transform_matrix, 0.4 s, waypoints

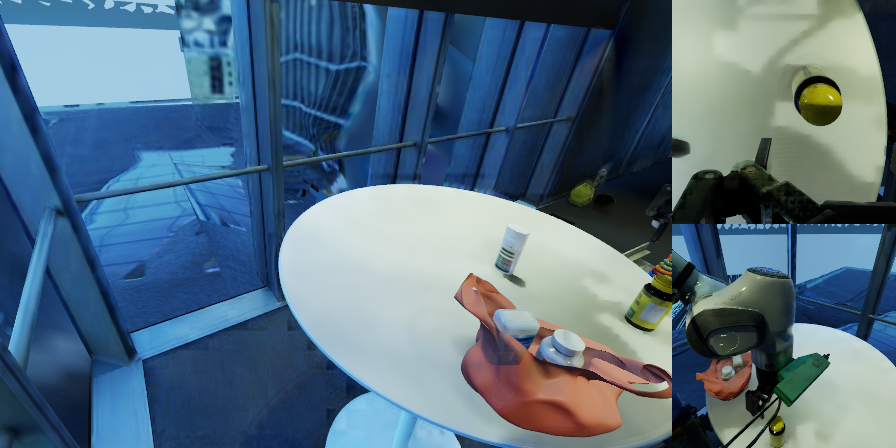R 361 -193 173, -1 1 -100, -100 0 1, 84. Camera 286 571 459, 73 -47 -50, -52 -86 6
matrix: -0.001 -1.000 -0.013 0.361 -1.000 0.001 0.006 -0.193 -0.006 0.013 -1.000 0.173; gripper: 0.084

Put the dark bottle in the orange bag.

matrix: 0.025 -1.000 -0.007 0.358 -1.000 -0.025 -0.001 -0.204 0.001 0.007 -1.000 0.174; gripper: 0.085
